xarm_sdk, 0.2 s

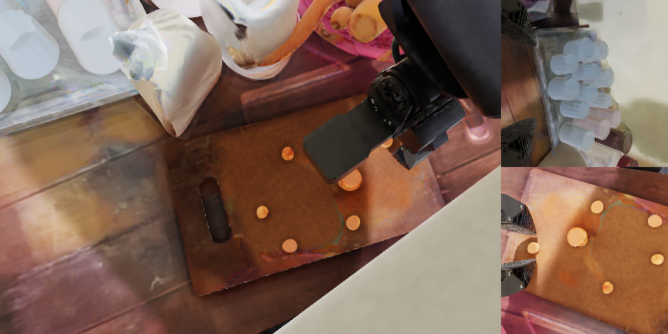R 291 -170 32, -1 0 -100, 97 26 -1, 32. L 370 333 184, 78 -23 -59, -26 -96 2, 92. Camera 162 49 835, 19 -7 -98, -35 -94 0
right.set_servo_cartesian([290.8, -170.2, 31.7, -179.5, -0.1, 105.0])
right.set_gripper_position(298)
left.set_servo_cartesian([369.9, 333.3, 184.2, 177.7, -54.1, -13.3])
left.set_gripper_position(850)

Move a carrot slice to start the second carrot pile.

right.set_servo_cartesian([291.7, -170.1, 29.8, -179.9, 0.0, 105.0])
right.set_gripper_position(28)
